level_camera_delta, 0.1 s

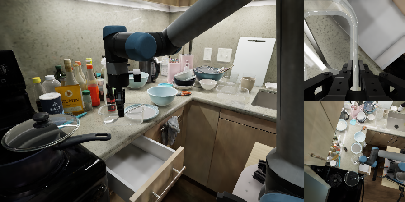R -118 291 571, 0 100 0, 14 0 -99, 7. Camera 420, 0 39 92, 100 0 0

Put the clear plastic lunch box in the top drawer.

R534507477500476500493
